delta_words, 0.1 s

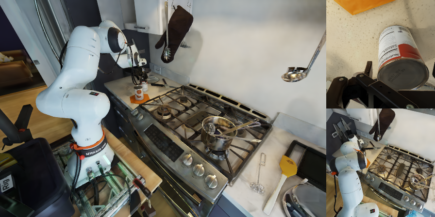R -204 524 1175, 16 96 24, -85 0 53, 89. Camera 630, -1 59 81, 100 1 0

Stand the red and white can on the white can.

R right 7 down 19 away 12 tipaway 0
